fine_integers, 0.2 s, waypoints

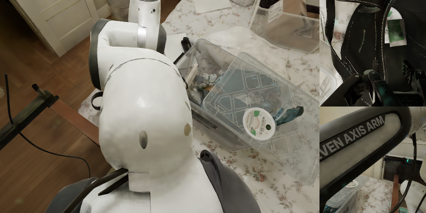R 358 338 339, -18 2 -98, -62 77 13, 41. Camera 84 53 965, 35 24 -91, 57 -82 0
35834,33817,33931,9994,-28042,-1257,4135

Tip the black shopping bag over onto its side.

35760,33947,33233,11575,-27264,-1171,4076
